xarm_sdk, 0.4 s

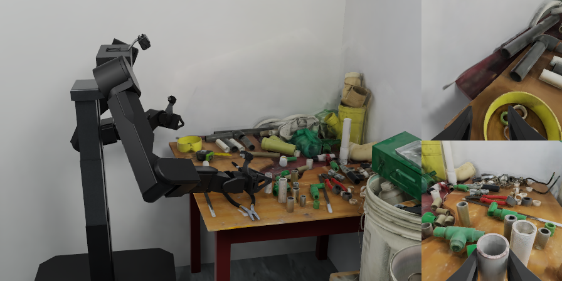R 500 -227 80, 96 27 -10, 27 -96 0, 26. L 241 351 110, 63 65 -41, 72 -69 0, 34. Camera 84 -1758 797, 13 93 -34, 99 -14 0
right.set_servo_cartesian([500.0, -226.6, 79.6, 179.5, -84.0, 16.0])
right.set_gripper_position(219)
left.set_servo_cartesian([240.5, 350.9, 109.6, 179.7, -65.5, 46.3])
left.set_gripper_position(287)

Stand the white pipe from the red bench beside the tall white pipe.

right.set_servo_cartesian([501.5, -225.1, 78.3, 180.6, -83.8, 14.8])
right.set_gripper_position(174)
left.set_gripper_position(281)
